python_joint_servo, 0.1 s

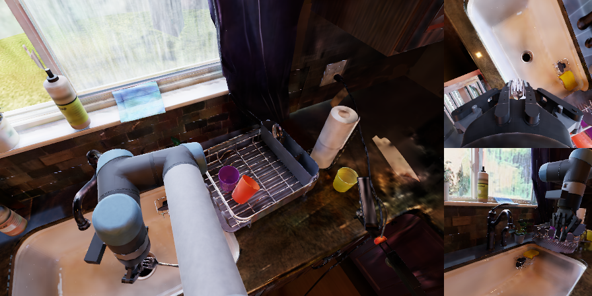R joints -186 -78 93 72 83 -247, 394 125 186, 6 11 -99, 88 -47 0, 24. Camera 151 -1 861, 58 -26 -77, -41 -91 0
arm.servo_j([-3.239, -1.353, 1.627, 1.250, 1.456, -4.315])
arm.gripper.move(0.024)

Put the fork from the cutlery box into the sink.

arm.servo_j([-3.229, -1.330, 1.629, 1.225, 1.459, -4.317])
arm.gripper.move(0.000)
